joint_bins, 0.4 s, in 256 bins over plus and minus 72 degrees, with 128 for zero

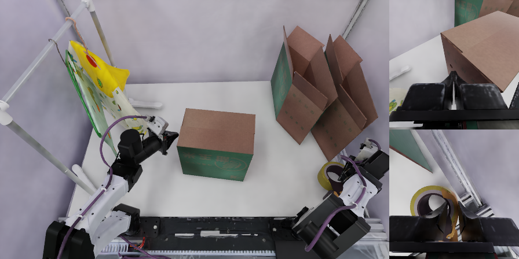R joints -51 62 32 -22 -7 -18, 178 -503 84, 49 -40 -77, -52 -85 10, 25. L joints -16 53 26 17 27 5, 291 142 212, 71 -68 -16, -69 -72 1, 0. Camera -147 24 953, 53 5 -85, 3 -100 -5

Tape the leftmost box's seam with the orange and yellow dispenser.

128 128 128 128 128 128 0 128 128 128 128 128 128 0
